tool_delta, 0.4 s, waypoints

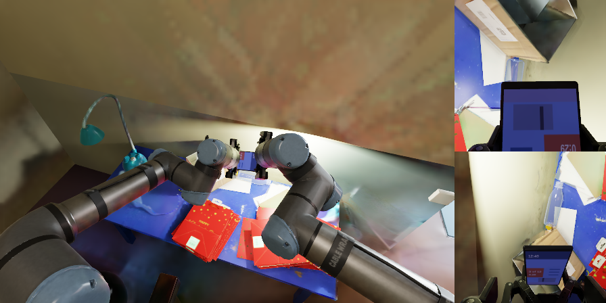R 105 610 542, -9 77 63, -13 62 -78, 87. L 41 726 623, 28 77 57, 13 -62 78, 75. Camera 1039, 0 73 68, 100 0 0

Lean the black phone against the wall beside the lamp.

R500500500500500500501 L639540526494498443459
